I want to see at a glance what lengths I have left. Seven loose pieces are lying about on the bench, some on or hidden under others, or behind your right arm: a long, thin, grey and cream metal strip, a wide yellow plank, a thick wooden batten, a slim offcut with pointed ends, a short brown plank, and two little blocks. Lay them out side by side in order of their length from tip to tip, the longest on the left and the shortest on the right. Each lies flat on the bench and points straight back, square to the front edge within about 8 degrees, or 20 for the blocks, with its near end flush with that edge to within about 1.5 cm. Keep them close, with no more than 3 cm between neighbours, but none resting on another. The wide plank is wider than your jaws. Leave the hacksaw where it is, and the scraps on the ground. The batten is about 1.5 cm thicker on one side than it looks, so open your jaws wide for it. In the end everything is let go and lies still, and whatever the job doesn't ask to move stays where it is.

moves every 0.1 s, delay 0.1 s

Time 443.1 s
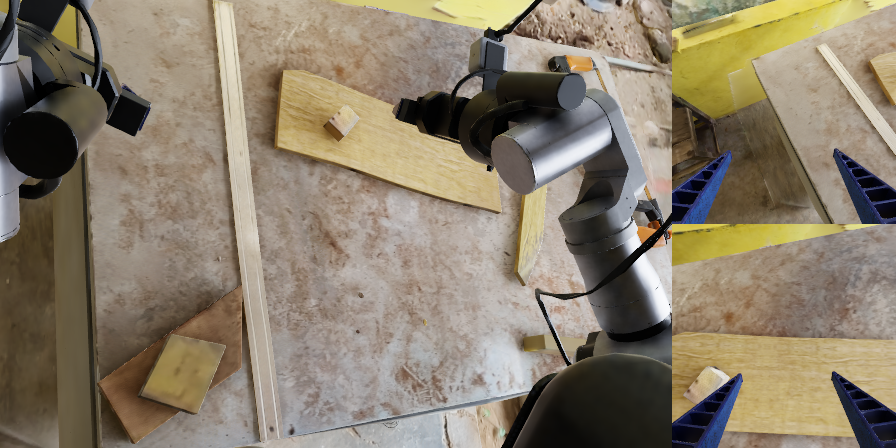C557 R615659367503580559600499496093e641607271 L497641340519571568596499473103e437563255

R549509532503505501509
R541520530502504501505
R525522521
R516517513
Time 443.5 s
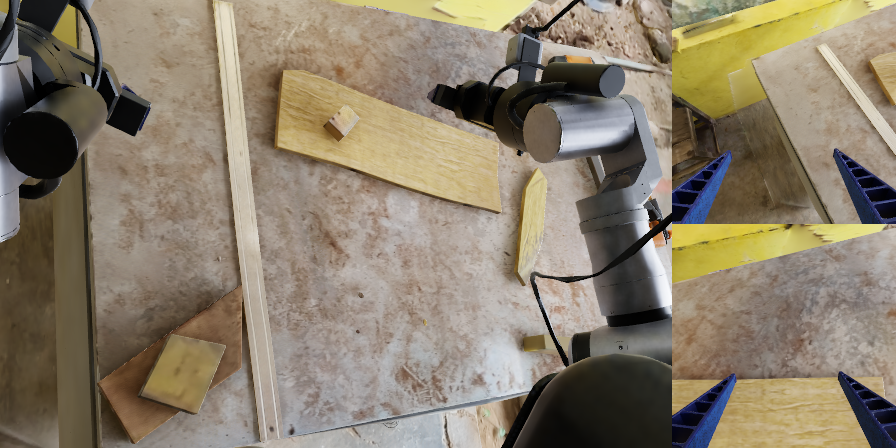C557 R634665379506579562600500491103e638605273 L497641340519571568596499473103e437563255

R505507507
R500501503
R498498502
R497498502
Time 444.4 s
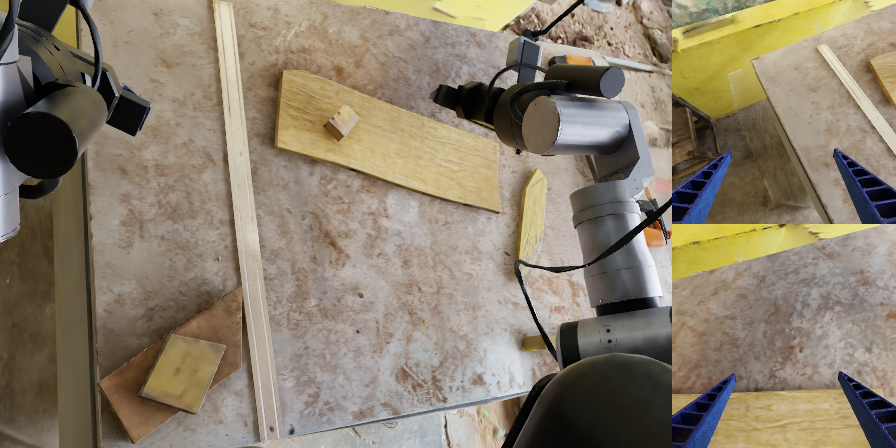C557 R637668382506579562599500490103e633606275 L497641340519571568596499473103e437563255

hold
R499512500
R498525500
R499526493497500500500
R502519488496500499500
R504508485494503500500
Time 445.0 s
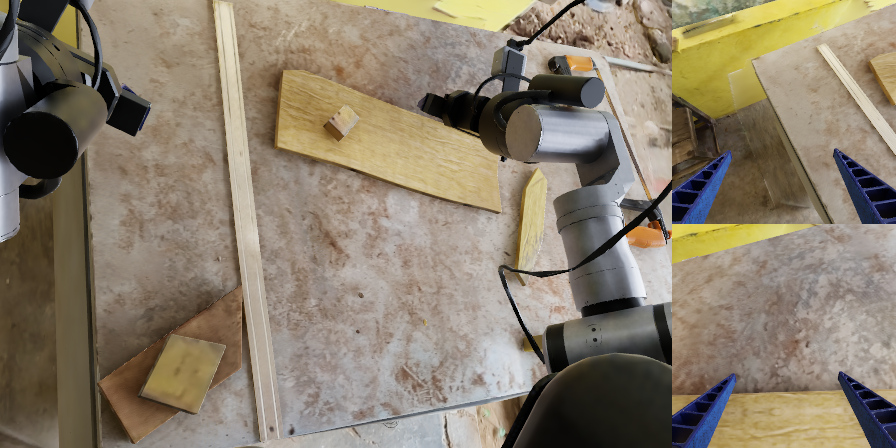C557 R636675381506579561600501490103e632607276 L497641340519571568596499473103e437563255

R508505480492506501500
R511501474489509501500
R512501469487510502500
R511500464486512503500
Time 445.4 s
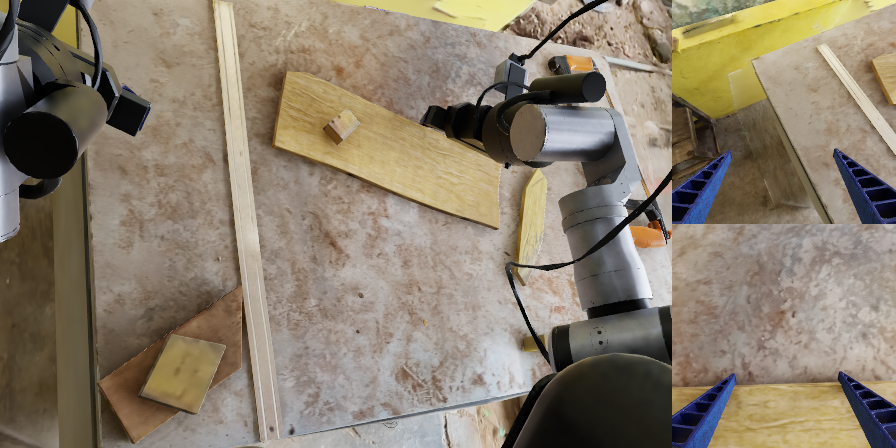C557 R638677372509587549598501481103e633607275 L497641340519571568596499473103e437563255

R511500461485514503500
R508500459487514504500
R506499459489514504500
R505501457490514504500
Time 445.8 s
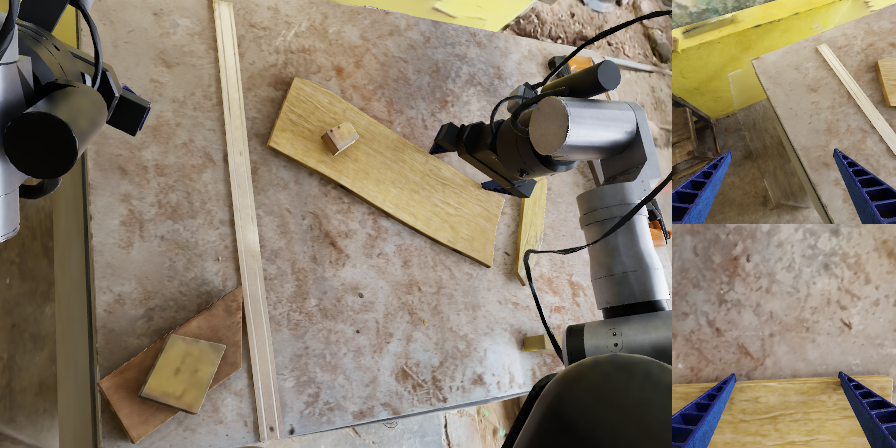C557 R641676356512595530592501461104e637605274 L497641340519571568596499473103e437563255

R500501458491514504500
R499501458493513504500
R496501458494513504500
R494501458494513504500
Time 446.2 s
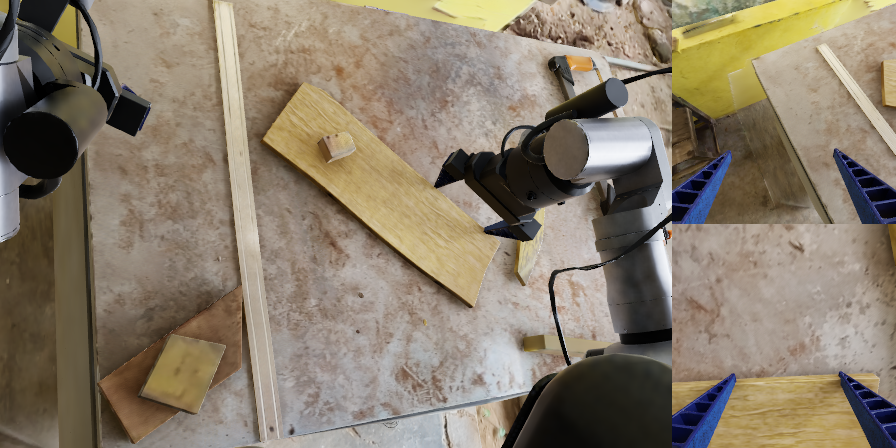C557 R641677337510598515580501440104e646608267 L497641340519571568596499473103e437563255

R491501459494513504500
R490500461496513503500
R489500462497512502500
R488500466498510501500
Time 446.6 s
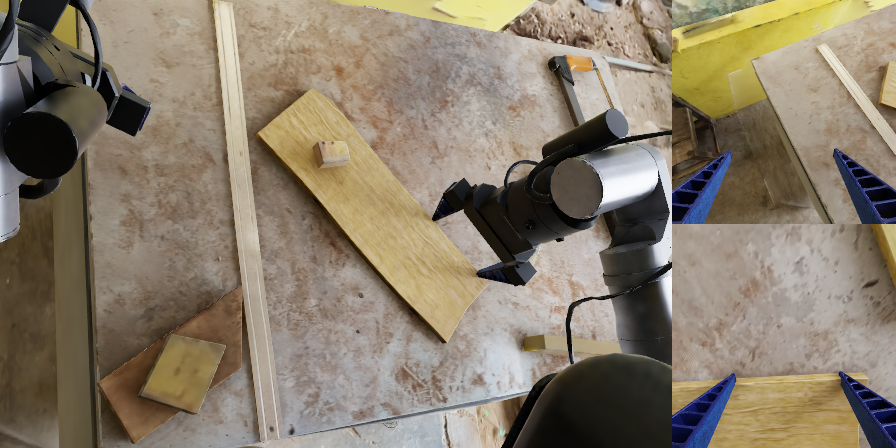C557 R636677321507600507567501426104e653611259 L497641340519571568596499473103e437563255

R488501469499509501500e517494484
R493501482499505501500e513491490
R501501493
hold
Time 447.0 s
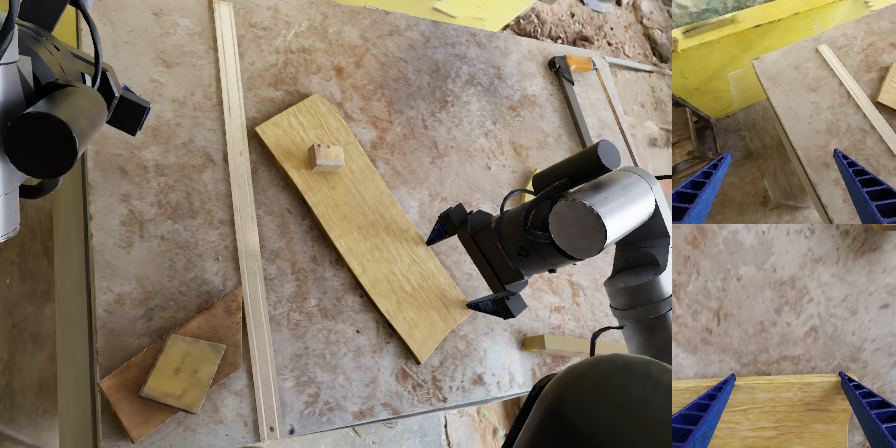C557 R633677313506600505561501420104e658611254 L497641340519571568596499473103e437563255

hold
hold
L514504506496496499489
L529508511492493497489
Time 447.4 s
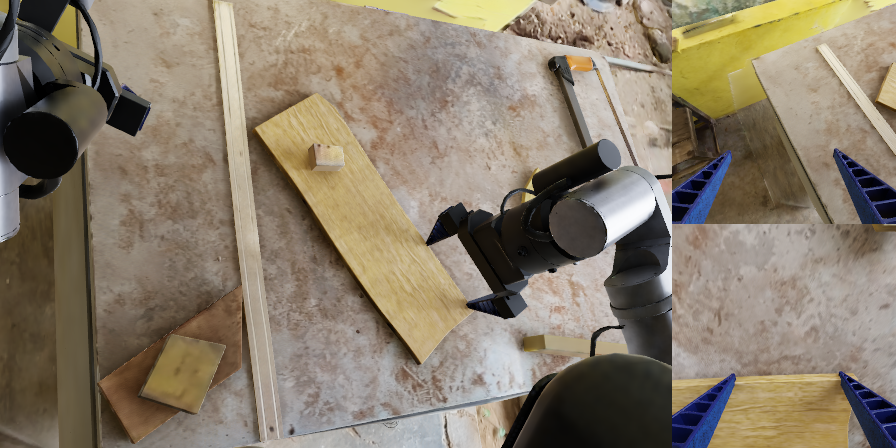C557 R633677313506600505561501420104e658610255 L497642340518572567597500475101e438566258

L548508519490491493475
Re505487501 L552509523489488492481
Re505484501 L558510524488488491471
R503500501 L556512524487487492480
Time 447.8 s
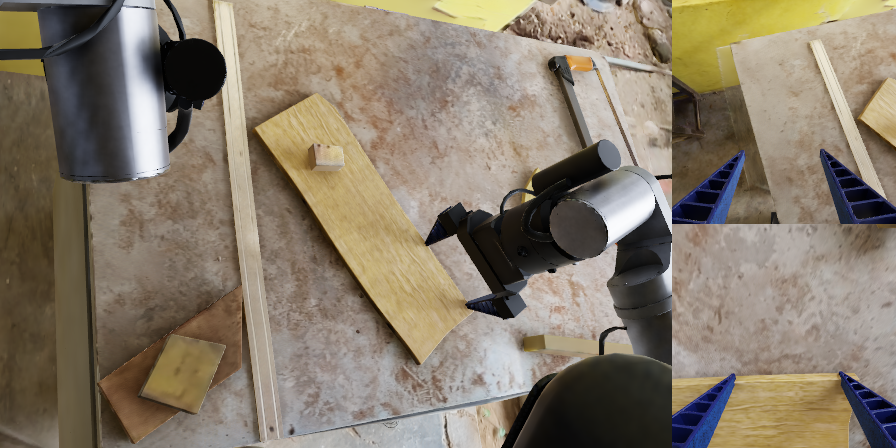C557 R633677313506600505561500421104e658609255 L518647348515581556599487493068e450590282

R500501500 L555512524487487493470
L554512523486487493480e565523536
R500500498500500500484 L552512522487487493473e563517527
R501499498500500500484e505486499 L549512522488487493482
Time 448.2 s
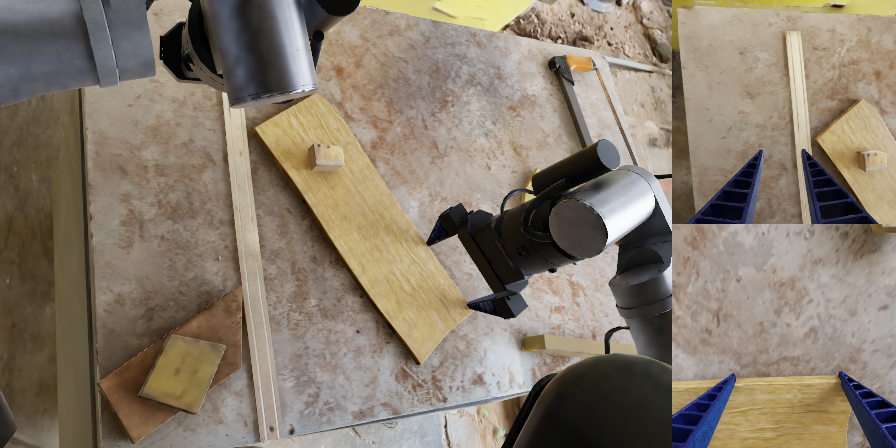C557 R633677313506600505561500420098e659607255 L541652356515590542596477514032e474600297

R502499498500499500474e506485499 L544513521489489494477
R504500498500499499482 L540515517489490494486
R502500497500499500474 L530529513492492496490
R502500497501500500482 L521542510494494497500
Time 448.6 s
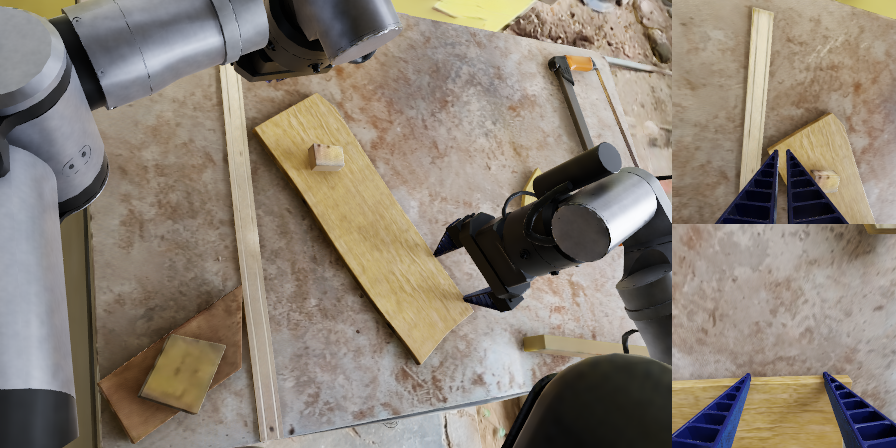C557 R634677312506600505561500421070e660604254 L556658363517593532592473529009e493602302

R502500497500500500474 L508544504497497499500
R502500498500499500482 L500537501
R502500498500499500473 L502525496
R503500497500500500482e504490498 L507516492
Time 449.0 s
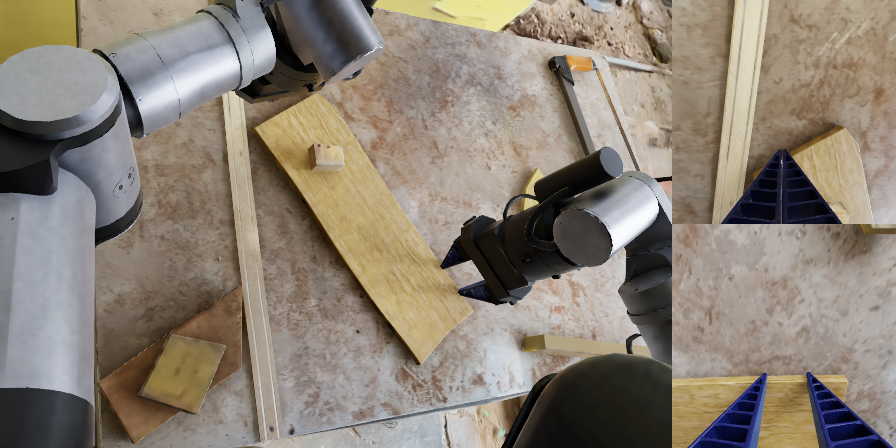C557 R635677311507600505562500422033e662603253 L559674364517594529590473534004e500607301

R496500489500503500490e507490494 L509506493
R491500481500505500500 L507503494499501501500
R484501472500507500500 L506501494499502501500
R482501467500510500500 L506500494499503501500
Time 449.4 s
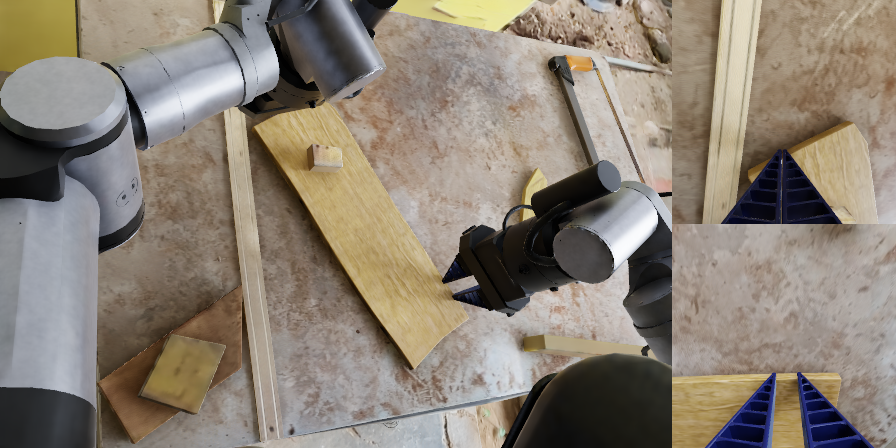C557 R631677305507600505555500417023e664601250 L562676362517594529591474533004e501609300

R478500465500511500500 L506500493499504501500
R476500464499512500500 L507500493499504501500
R473501465499511501500 L506501493499503501500
R472501466500511501500 L506501492499503501500
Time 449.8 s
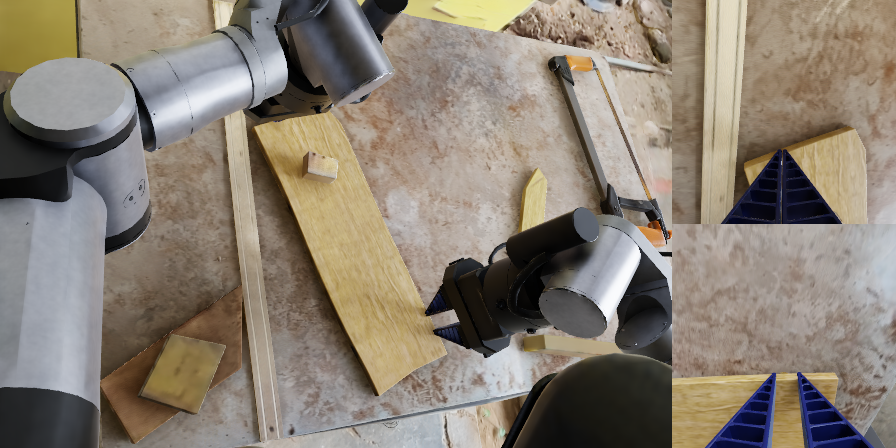C557 R621677291508600504539501408023e665602247 L564676359517595527593475529003e502608301

R472500468500511500500 L505501492499504501500
R470500470499510500500 L505500493499504501500
R470501474499509501500e493500512 L504500494499503501500
R472501477499509500500e492498514 L504500495499503501500
